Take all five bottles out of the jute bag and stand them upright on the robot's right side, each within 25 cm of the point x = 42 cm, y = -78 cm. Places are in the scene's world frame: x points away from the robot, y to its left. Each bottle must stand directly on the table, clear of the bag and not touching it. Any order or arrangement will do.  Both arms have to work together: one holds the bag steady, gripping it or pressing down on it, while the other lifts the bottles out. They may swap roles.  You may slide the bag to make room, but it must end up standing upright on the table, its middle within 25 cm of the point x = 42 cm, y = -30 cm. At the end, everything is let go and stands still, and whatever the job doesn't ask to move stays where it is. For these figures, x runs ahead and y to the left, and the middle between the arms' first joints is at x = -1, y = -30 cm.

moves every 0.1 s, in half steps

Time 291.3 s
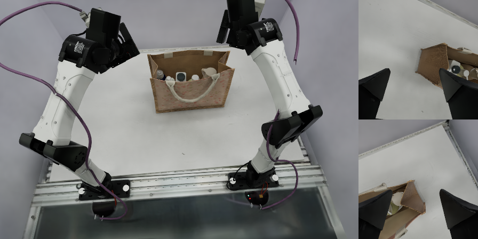C562 R549632399525553581595502469088 L444633379485562577589475537088

R494500500500490500500 L506504496496498494500
R486502497500480500500 L514508495495496488500
R474502496500464498500 L527516490490492475500
R466486494504450500500 L537518488486488467500
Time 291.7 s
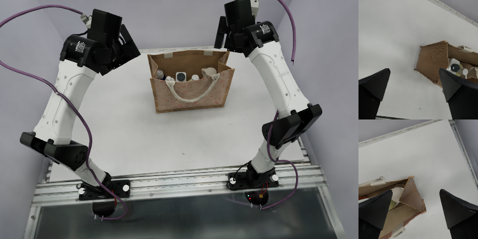C562 R546638399519559579598498478088 L445635378487566574587472540088

R460466493510438503500 L545520485483484457492
R456458493514430505500 L551520481479482453492
R448460495514424505500 L556522478477480448490
R442468494512420505500 L558522474478480446495
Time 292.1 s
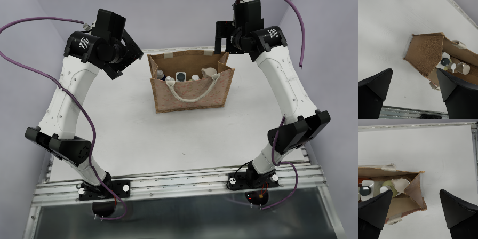C562 R541637397494560580600500508088 L451639376495575566576460551078

R438470496512418503500 L560524474478480446492
R438474494510416503500 L562524474478480446495
R439474490512416503495 L564528472474480446493
R437474490510414503495 L564528470474482446500
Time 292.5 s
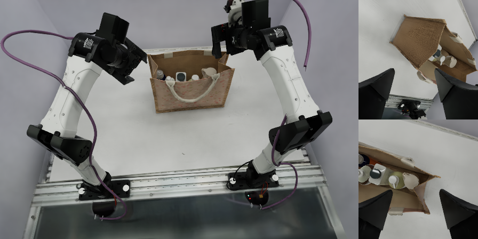C562 R535637395466560572591501542086 L458644373507582557559450563070

R437476490510414503495 L566522470476482444493
R435480490508414503500 L566520470478482444495
R439490484504414502500 L566506474482480443493
R441492478502414502500 L568492476488480441495
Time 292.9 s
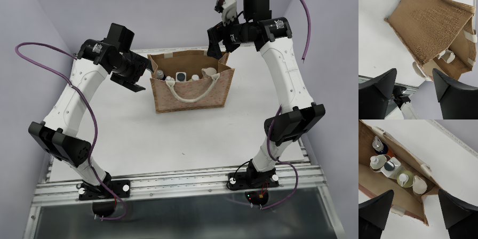C562 R527637396441559555569501573083 L465653369519587545541451577063

R448492474502420502500 L563484480492482443494
R454494469500428502500 L561482482491484447500
R464496466500440502500 L553478487495488456500
R472496464498450504500 L547476493498490464500
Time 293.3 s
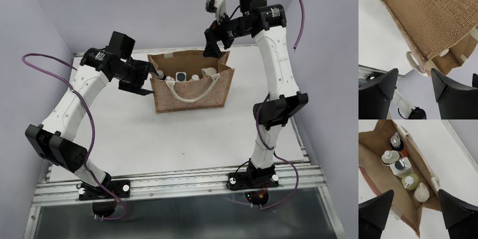C562 R521636396428560535544499590083 L472655367533585541524451584058

R482498465496466504500 L534474494502494474500
R490496469496478504500 L524470494505498480500
R494498472496486504500 L516468495507500486500
R495490480498490506500 L513470493507502490500
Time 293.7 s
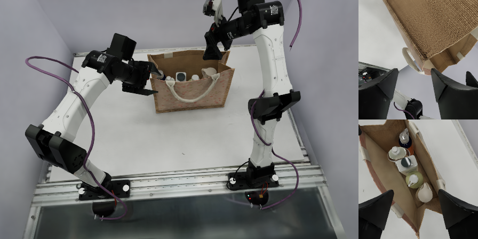C562 R520637393426561527535501594083 L474655367537584540518451585058

R495488488500492506500 L511474493507502492500
R495488488500494506500 L511474493507502492500
R495490492500496506500 L508476495507502492500
R498498496 L506482494506502494500
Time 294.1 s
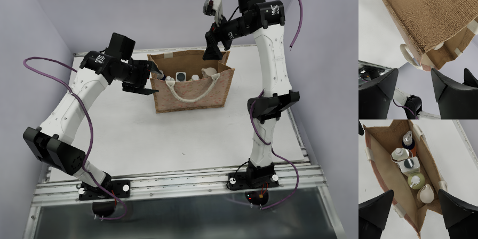C562 R519637392424559525533502595083 L475652366539581542517448584058

L504492498
R502494500 L502504500
R500492500 L500508502
R500492500 L500510502
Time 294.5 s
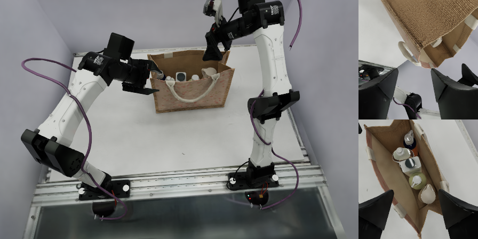C562 R519637392423559524532504595083 L475651366541580544517447583058

R500492500 L500506502
R500492500 L500506502
R500492500 L500506502
R500490500 L500506502
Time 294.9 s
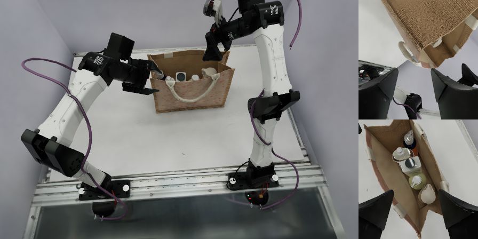C562 R519637392423559524532503595083 L475651366541580543517447583058

R500490500 L500506502
R500494500 L500504502
L500504502
L500504502
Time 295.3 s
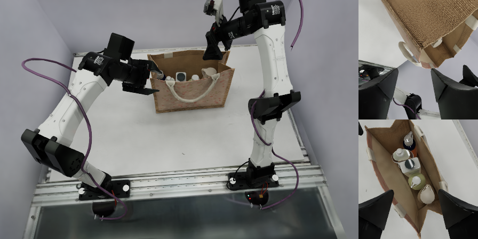C562 R519636392423558525532502595083 L475652366541580543517447583058

hold
L500504502
L500504502
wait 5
L504508504
L510514507
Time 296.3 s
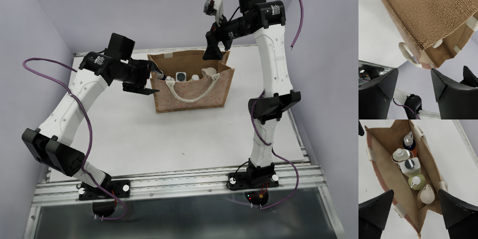C562 R519636392423558525532502595083 L476652366541581543517447583058

L519528515
L527540520500498502500
L529546514500496502493
L530548506502496500493
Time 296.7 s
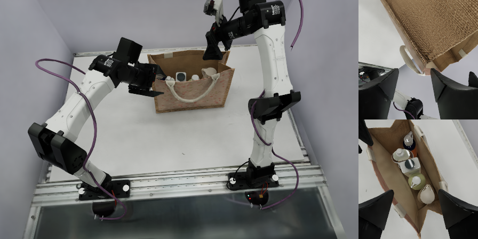C562 R519636392423558525532502595083 L480659367541582540518450584054

L519536489504494500486
L510524477506494498491
R496518502500508498495 L502506466508494499485
R492536503500516498495 L497498456510494499491
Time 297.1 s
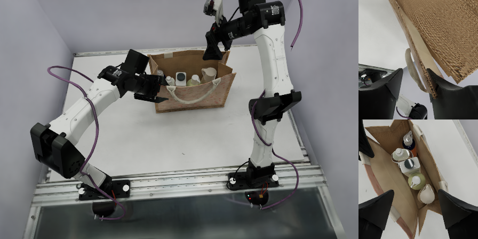C562 R520639391424560525534505594081 L483666363540582540518450585039

R487566509498532496492 L495500458508494501479
R476564522510542497495 L496500464508496499485
R464578536514554495492 L493494478508496499477
R461594546512562495495 L493490487508496499487
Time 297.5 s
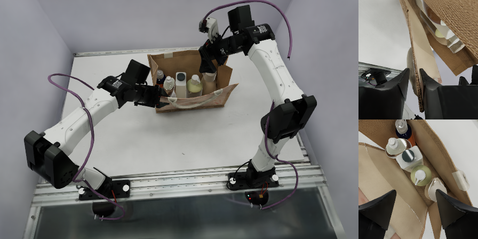C562 R518654388433566534550507586072 L483669356540583540518450585013

R478596557512566495493 L492486493508496499483
R496592562510566495500 L494486494508496499492
R530552564512550499500 L494484496508496499494
R552516560514534501500 L494484498508498501494
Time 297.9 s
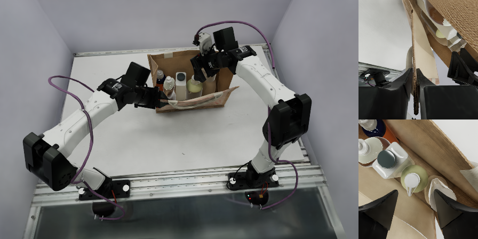C562 R517669393447569549571504571068 L483670356540582540516450585006

R559490550516520503500 L494484498508498501495
R564492538510512501500 L494484500508500501495
R552496526506506500500 L494484498508500501495
R537496514 L494484498508500501495
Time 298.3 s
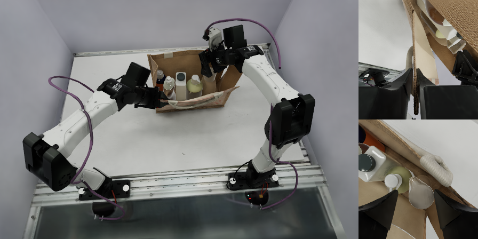C562 R526669399451567556577502564068 L483670356540582541515450585006

R518496507506496500500 L494488498508500501495
R508496503506494498500 L494490500506500500495
R502498500504494498500 L494492502
R500498500504494498500 L494492502
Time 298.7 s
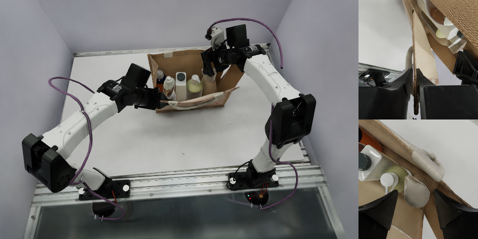C562 R527669400451567556577502564068 L483670355540582542515449585006

R500498500504494500500 L494492502
R500498500504494500500 L494492502
L494492504
L494492502
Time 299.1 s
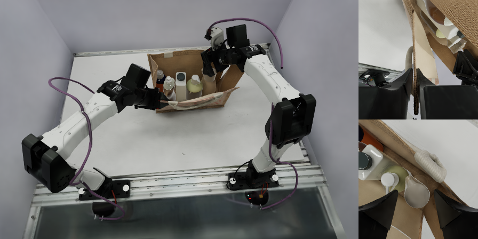C562 R527668400450566556575501566068 L483670355540582542515449585006

L494492502
L494492502
L496492502
L496492500
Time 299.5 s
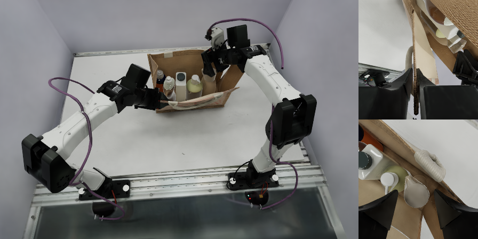C562 R527668400450566556575501566068 L483670355540582542515449585006

L498494500
L498494500
L498494500
L498494500
L498494500
L498494500
L500494500
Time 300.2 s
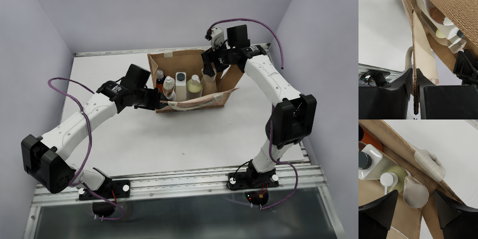C562 R527668400450566556575501566068 L483670355539582542516449584006

L500494500
L502494500
L502494502
R502510498 L502494500
R502522496 L502494500
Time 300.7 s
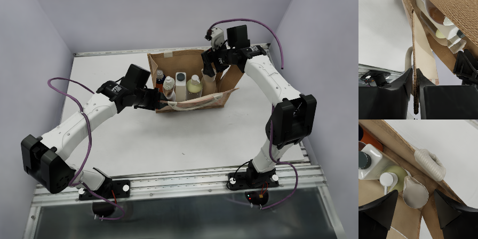C562 R527669399450566556575501566068 L483670355539582542516448584006

R504538494 L502494500
R504546496 L502494502
R502540502 L502494502
R499530508 L502494502
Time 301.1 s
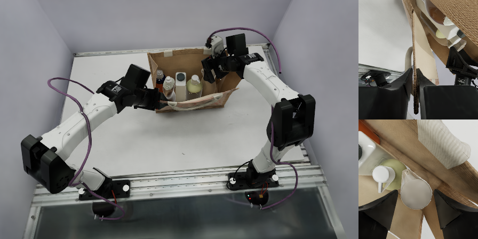C562 R528677397450568554575502566068 L483670355539582542516449584006

R497518510 L502494502
R495512510 L502494502
R495506508504500500484 L502494502
R497500508504500500484 L502494502
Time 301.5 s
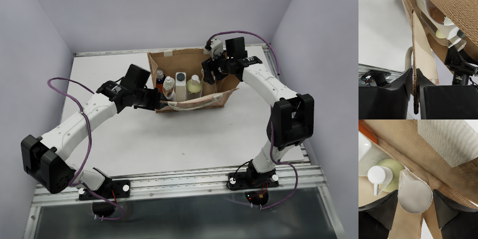C562 R528679398450567555575501566058 L483670355539582542516449584006

R498498506504500500488 L502494502
R498500504 L502494502
L502496502
L502494502
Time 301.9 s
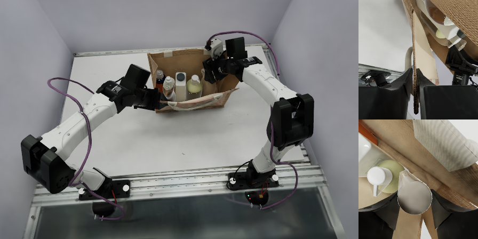C562 R528679398450566556575501566052 L483670355539582542516449584006

R498500502500500500495 L502494502
R498500502500500500495 L502494502
R498500502500500500492 L502496502
R500502502500500500494 L502496502
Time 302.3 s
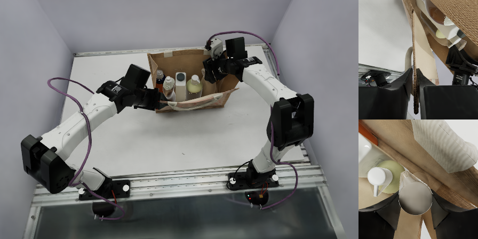C562 R528679398450566556575501566048 L483670355539582542516449584006

R500502502500500500489 L502496502
R500502502500500500489 L502496502
R500502502500500500460 L502496502
R500502502500500500460 L502496502
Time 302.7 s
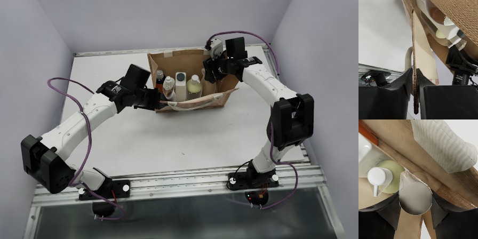C562 R528679398450566556575501566048 L483670355539582542516449584006

R500502502500500500460 L502496502
L502496502
L502496502
L502496502
L502496502
L502496502
L502496502
L502496502
L502496502
L502496502
L502496502
L502496502
L502496502
R500490502 L502496502
R500478502 L502496502
R498446500 L502496502
R496414496 L502498502
R493368491
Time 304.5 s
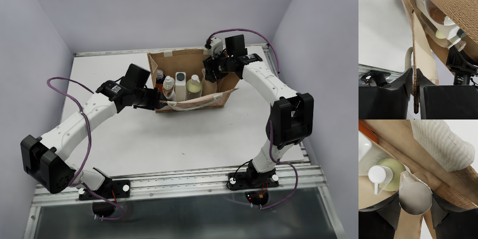C562 R528677398451569553575502566048 L482670355538582543516449584006

R487328489508500503490
R483302481514502507490
R482302469515506509490
R481312447517508513490
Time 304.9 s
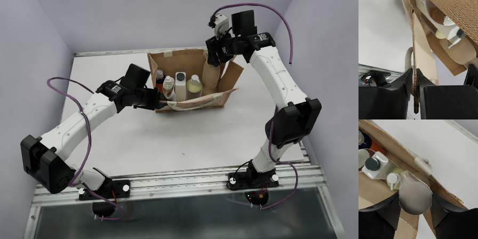C562 R528651399452564560577499564048 L482670355538582543516448584006

R483320429517512517490
R487314419523516522490
R494292413530520524490
R498278416538522527490
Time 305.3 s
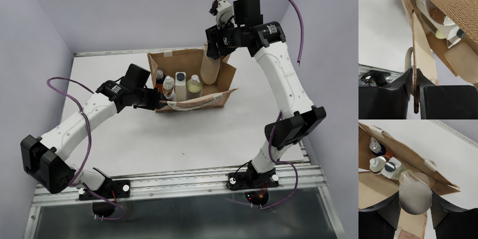C562 R525634392453561564581500558048 L482670355538582543516448584006

R501276420542520529490
R505312430538518527490
R508350440531516522490
R509398454523512516490
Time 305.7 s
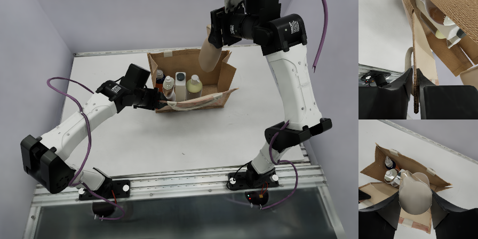C562 R524614384454548574585500553048 L482670355538582543516448584006

R508422466519508513490
R505438478517504511490
R503438480517502511490
R501434482519502511490
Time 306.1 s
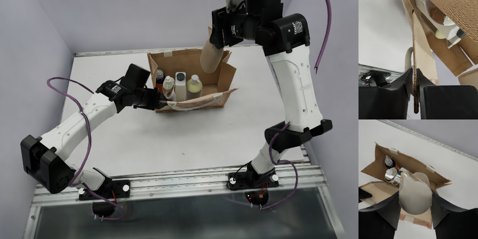C562 R525614383456549575586500551048 L482670355538582543516448584006

R499432482521502513490
R499432484521500511490
R499442486519500511490
R501450492515500509490
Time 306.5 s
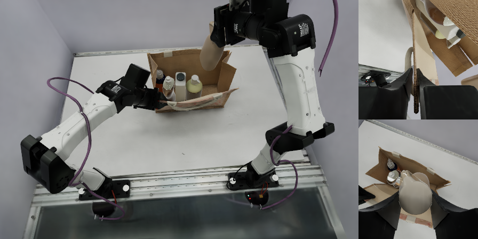C562 R525608381454544577586501551048 L482670355538582543516448584006

R500468500512500507490
R498486506506500502490
R495504510
R495512508
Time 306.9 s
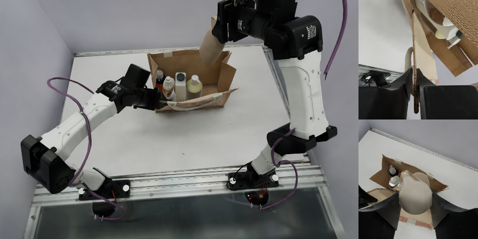C562 R525603380453538580586500550048 L482670355538582543516448584006

R497514508
R497514508
R497514508
R498514506
R498512506
R498512506
R498512506
R498512506
R498508502
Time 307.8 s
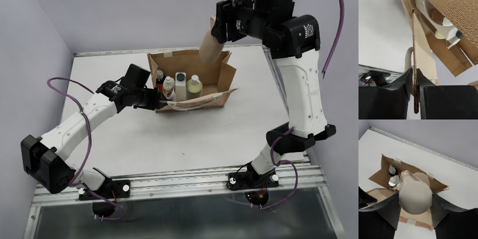C562 R525604381454539579586500550048 L482670355538582543516448584006

R500504500
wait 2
R524502506500506500490
R547502513500514500490
R590502528502526500490
R626490536506538502490
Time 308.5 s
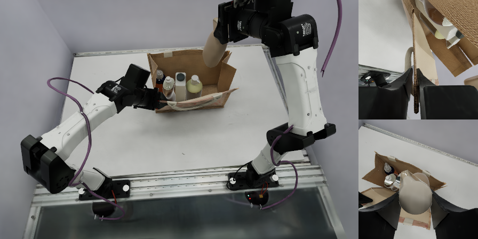C562 R530609385459543580589501545048 L482670355538582543516448584006

R658478541510546503490
R668464535514550503490
R670458533516550503490
R670462535516550501490
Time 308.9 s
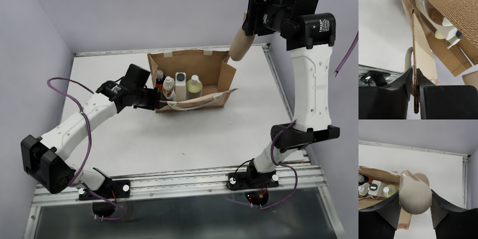C562 R556610393482543588598500520048 L482670355538582543516448584006

R664478541512548501490
R659492553508546501490
R646522570500540502490
R635544583494534502490
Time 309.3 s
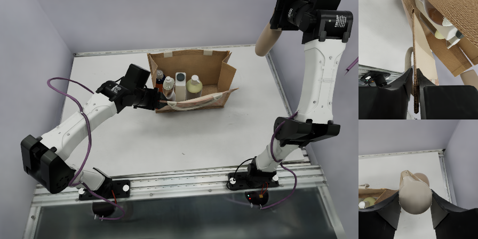C562 R580613402503544590600500497048 L482670355538582543516448584006

R617570586486526503490
R601582585484520503490
R581590580480514505490
R569598573478508505490
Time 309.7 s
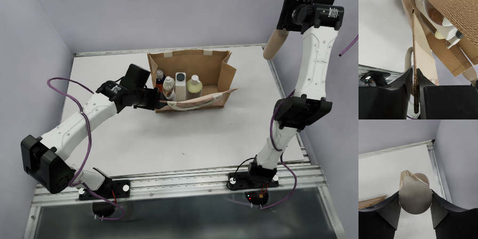C562 R595630418512555583599500486048 L482670355538582543516448584006

R560604562478506505490
R553618546476504504490
R542630525476504504490
R535630518482502503490
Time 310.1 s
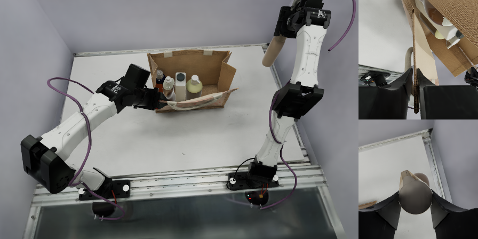C562 R603652428513566574599500483048 L482670355538582543516448584006

R525632512490500501490
R518610499
R514558495514500497490
R514510499524500494490
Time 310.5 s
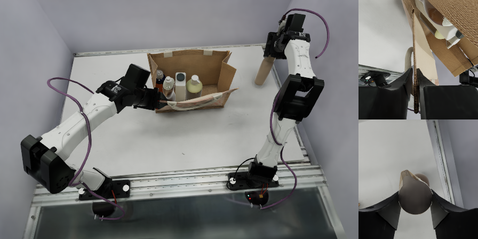C562 R603679428511572568599501483048 L482670355538582543516448584006

R514494499520500495490
R514502497512500497490
R513506489
R509512481
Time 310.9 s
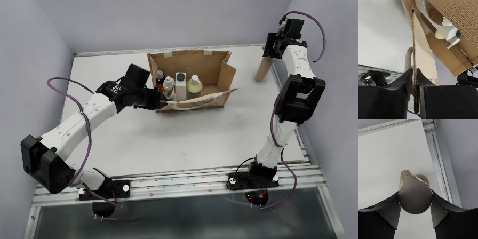C562 R604680432513564575599500483048 L482670355538582543516448584006

R508510472494502502523
R506510468492502503523
R506510466490502503522
R505516460486502505500
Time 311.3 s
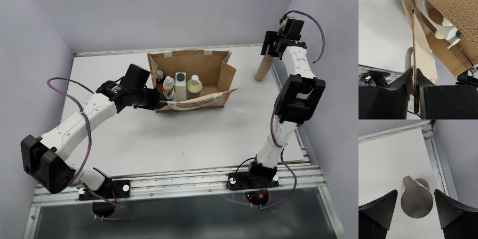C562 R605678434514561578599499483070 L482670355538582543516448584006

R503522456482502505500
R503526454480502507500
R503526456480500507500
R499528460480500505500
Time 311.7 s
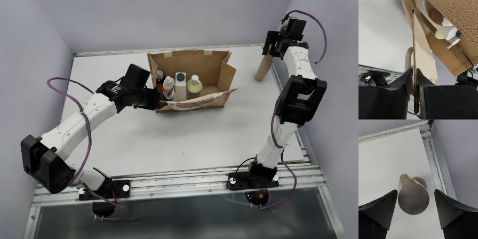C562 R606677432514561578598499482070 L482670355538582543516448584006

R494530466482500505500
R490530473484498505500
R491524481488498503500
R493514489492498501500
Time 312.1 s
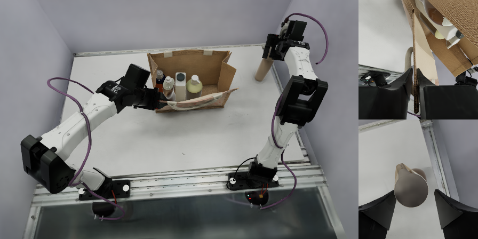C562 R606680428513566574598500482070 L482670355538582543516448584006

R494508496
R496504500
R498500504
R500500504
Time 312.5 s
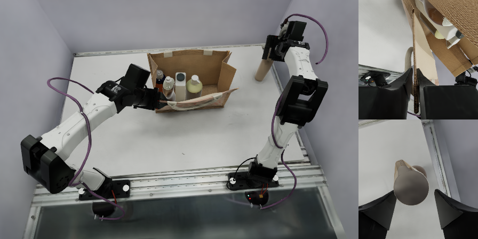C562 R605681427513567573598500483070 L482670355538582543516448584006

R500500504
R502498504
R502498504
R502498504
R502498504
R502498504
R502498504
R502484502
R502470500
R495440492
R489414485
R454394465506494500500
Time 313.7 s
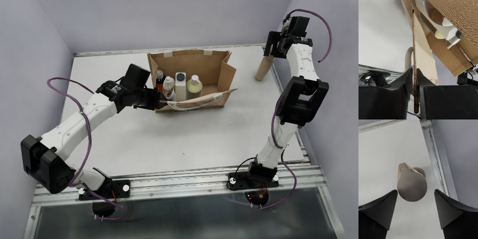C562 R605675427513566574598500483070 L482670355538582543516448584006

R424382443508490501500
R391374425510484501500
R373376419512482499500
R369402419508480501500
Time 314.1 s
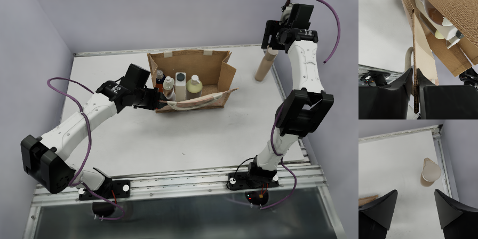C562 R591652419507558581600499492070 L482670355538582543516448584006

R371430421504478502500
R367456427498474504500
R360470429496470504500
R350486434494462502492
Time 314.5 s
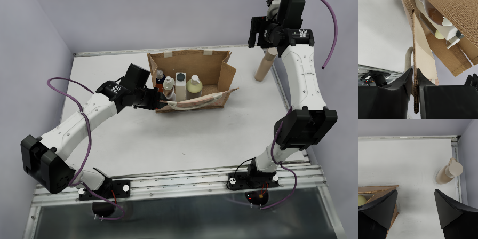C562 R569640409493554584600499508069 L482670355538582543516448584006

R344500438494456502492
R339512443492448501488
R337522449492444499494
R335526451492440499490
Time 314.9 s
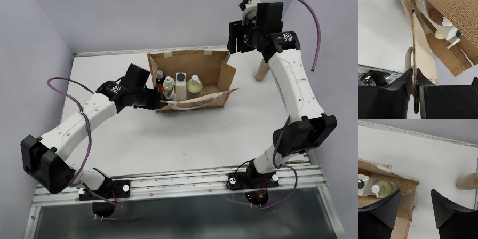C562 R545638401473554580594499533057 L482670355539582543516448584006

R331526451492438499494
R341548453494440500491
R350570458494444498495
R389614475492458497495
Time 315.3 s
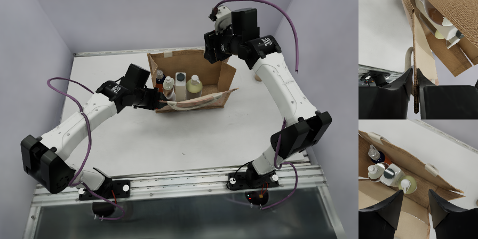C562 R521643392451556567581500559048 L482670355539582543516448584006

R425638489496470500500
R458634503500484502500
R475610510506492504500
R477556515514494507500
